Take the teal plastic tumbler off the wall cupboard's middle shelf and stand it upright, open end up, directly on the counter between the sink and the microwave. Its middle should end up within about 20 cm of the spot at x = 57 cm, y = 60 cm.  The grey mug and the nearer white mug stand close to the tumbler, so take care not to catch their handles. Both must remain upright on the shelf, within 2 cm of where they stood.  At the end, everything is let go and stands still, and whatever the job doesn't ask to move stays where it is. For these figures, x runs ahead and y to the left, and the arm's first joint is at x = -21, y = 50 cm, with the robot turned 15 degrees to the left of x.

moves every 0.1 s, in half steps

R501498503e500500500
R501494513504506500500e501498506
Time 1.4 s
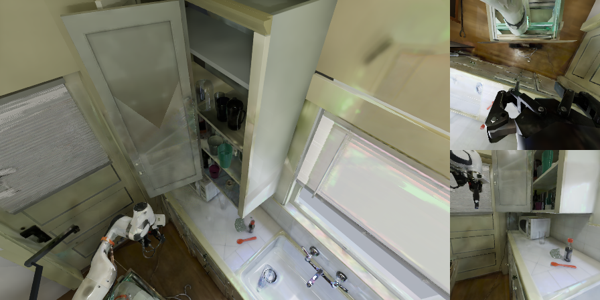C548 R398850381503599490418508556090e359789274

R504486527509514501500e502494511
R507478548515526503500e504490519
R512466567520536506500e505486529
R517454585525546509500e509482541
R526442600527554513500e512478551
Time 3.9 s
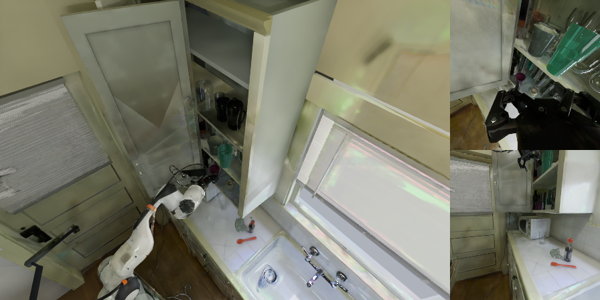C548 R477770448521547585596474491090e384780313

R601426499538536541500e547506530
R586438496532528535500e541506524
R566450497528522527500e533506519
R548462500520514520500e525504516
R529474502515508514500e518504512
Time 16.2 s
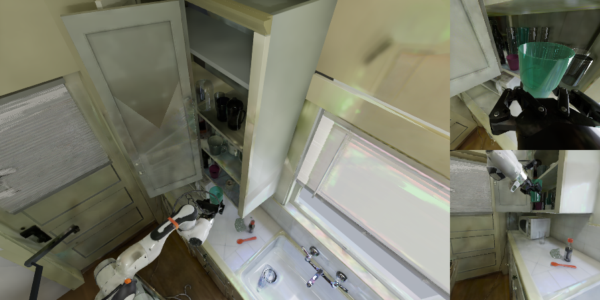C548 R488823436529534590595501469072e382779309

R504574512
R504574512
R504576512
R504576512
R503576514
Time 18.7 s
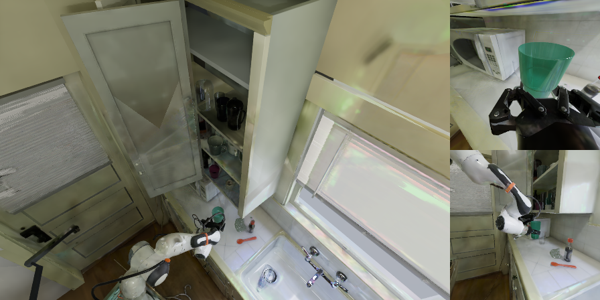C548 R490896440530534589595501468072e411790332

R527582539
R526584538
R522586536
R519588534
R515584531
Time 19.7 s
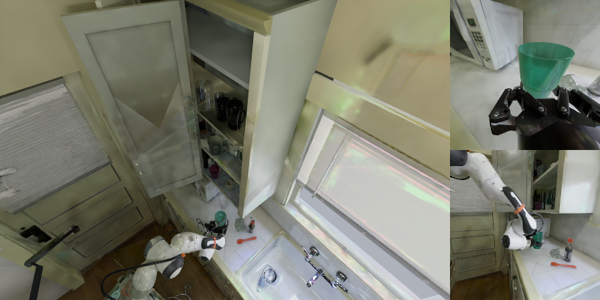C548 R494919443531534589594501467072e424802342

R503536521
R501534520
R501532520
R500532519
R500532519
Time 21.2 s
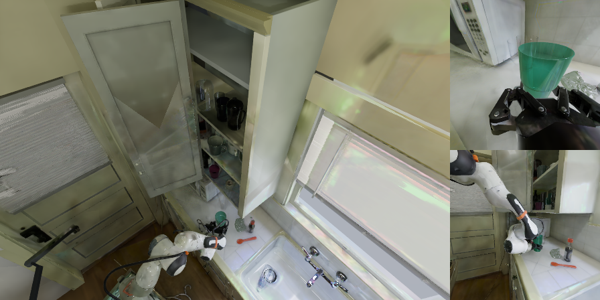C548 R494926446529533590595500469072e427807346

hold
hold
hold
hold
hold
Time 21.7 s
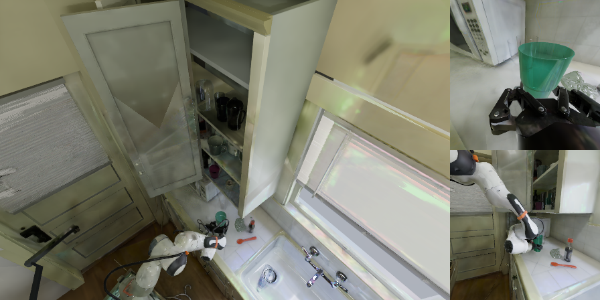C548 R494926446529534590595500469072e427807346

hold
R499500497499500502519
R499500497500500500519
R499500497498500499519
R499500497498500499512
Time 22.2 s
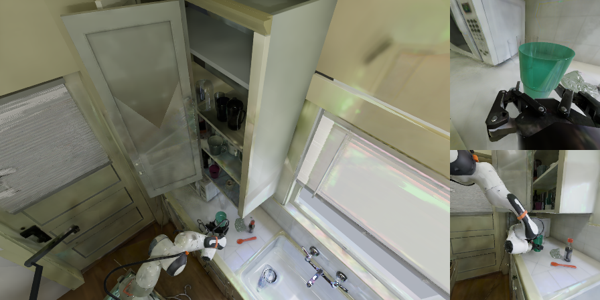C548 R494926446529534590595501470089e427807346

hold
hold
hold
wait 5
R493492481
R488484464
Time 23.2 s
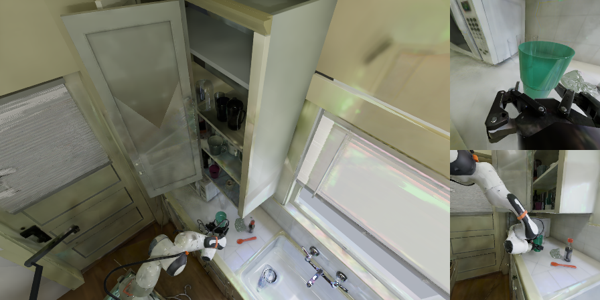C548 R494927445529535589595500470091e427807346

R478470438
R473454421
R471446419
R467422414
R462406411507500500500
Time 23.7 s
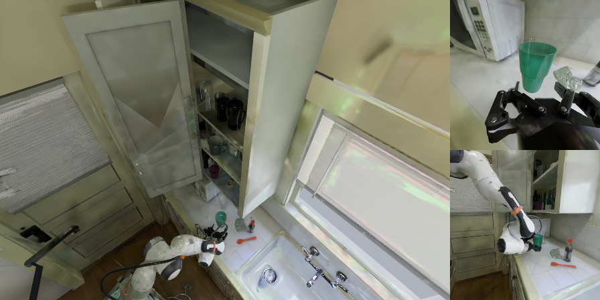C548 R491922433529537588595499469091e422800339

R462406423507500500500
R466412435508500503500
R472436458508500503500
R477458476508500503500
R483476489507500504500
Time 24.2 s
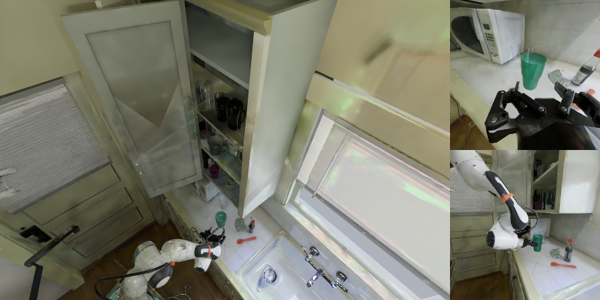C548 R488911424530536588595498469091e414791331

R489486495507500504500
R493488500507500504500
R494488501508500503500
R497488501506500502500
R498490499
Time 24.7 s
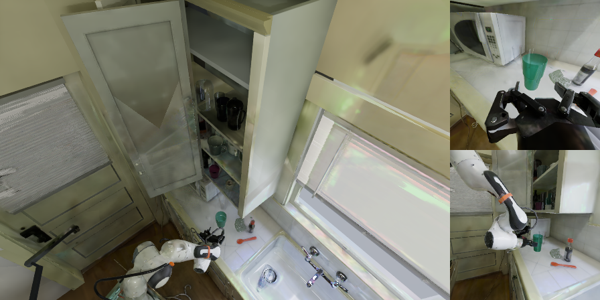C548 R486911424529535589595499469091e414791331

R501492498
R501494498
hold
hold
hold
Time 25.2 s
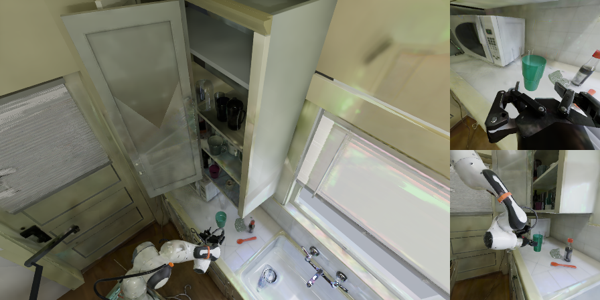C548 R487909423529534589595500469091e413790330

hold
hold
hold
hold
hold
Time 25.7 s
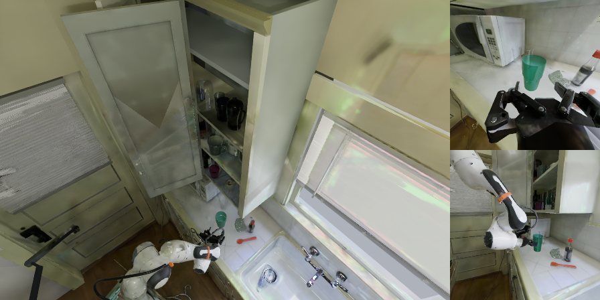C548 R487909423529534589595500469091e413790330

hold
hold
hold
hold
hold
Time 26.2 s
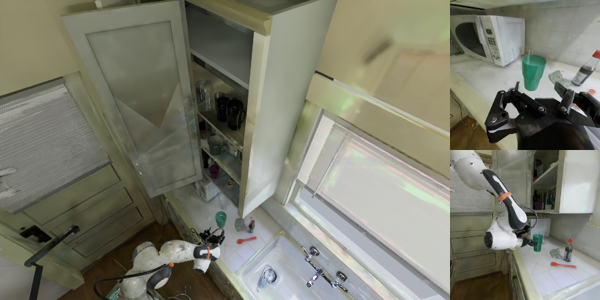C548 R487909423529534589595500469091e413790330

done
